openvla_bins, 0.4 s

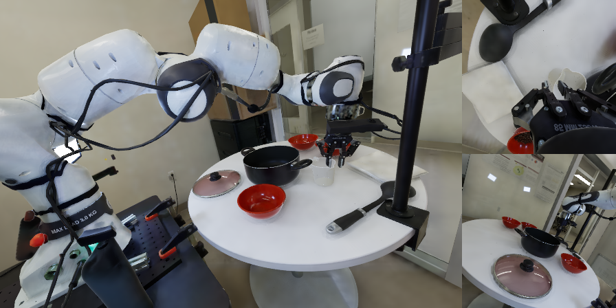R 378 36 616, 11 93 35, -97 2 25, 32. Camera 399, -23 -92 -33

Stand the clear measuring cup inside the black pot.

128 128 128 128 128 128 91
